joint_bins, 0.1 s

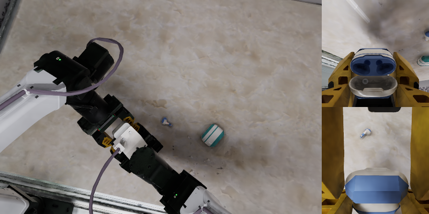R joints 64 105 47 27 6 1, 227 108 76, 47 70 -53, 85 -53 5, 44. L joints -21 99 70 -68 36 -74, 229 115 114, -29 -51 -81, 84 -54 4, 43. Camera 151 -7 779, 24 6 -97, 21 -98 -1

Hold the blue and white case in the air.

128 128 128 128 128 128 95 128 128 128 128 128 128 110
